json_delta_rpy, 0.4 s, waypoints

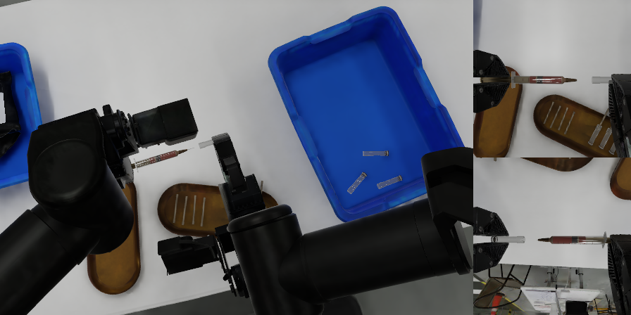R 449 -32 125, 83 4 -56, 56 3 83, 8. L 450 124 130, 3 0 -100, -100 -4 -3, 7. Camera 255 -4 1021, 18 -5 -98, -25 -97 0

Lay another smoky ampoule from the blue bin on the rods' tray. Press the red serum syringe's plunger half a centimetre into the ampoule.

{"right": {"grip": 0.00}, "left": {"position": {"x": 0.5, "y": -4.5, "z": -0.6}, "rotation": {"roll": 0.1, "pitch": 0.0, "yaw": 0.1}, "grip": 0.00}}
